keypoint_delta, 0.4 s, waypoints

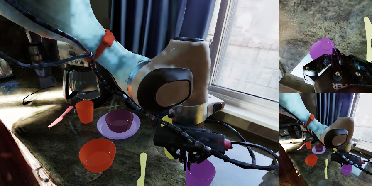R 139 404 330, 12 99 -5, -93 13 35, 6. Camera 481, 1 47 88, 100 -1 0

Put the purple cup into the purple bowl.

R497488500495500503505498499
